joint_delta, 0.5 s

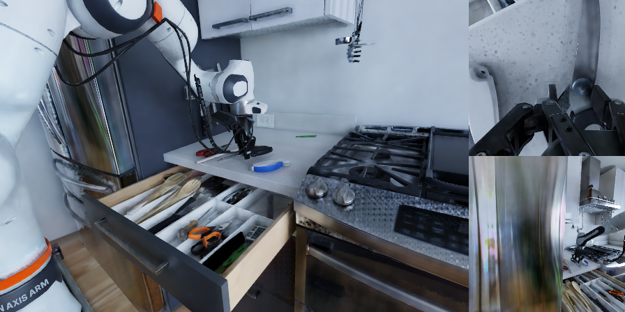R joints -1 30 7 -98 1 134 24, 690 75 30, 7 7 -100, 35 93 9, 41. Camera 37 -498 336, 68 65 -34, 67 -73 -7

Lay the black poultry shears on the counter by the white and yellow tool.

R515544491543482498524460
